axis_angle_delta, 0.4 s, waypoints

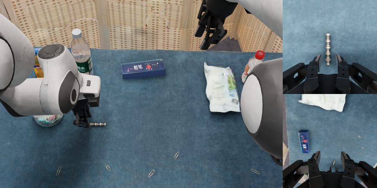R 559 -159 318, -6 25 -97, -97 -23 0, 45. L 442 188 44, 1 -14 -99, -100 -5 0, 32. Camera -117 -26 961, 59 3 -81, 6 -100 0

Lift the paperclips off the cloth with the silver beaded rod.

right position: 0.0 0.0 0.0; rotation: -0.83 -0.54 -0.12 0.1; gripper: 4.5
left position: 0.2 0.0 -2.3; rotation: 0.99 -0.11 0.03 0.2; gripper: 3.2
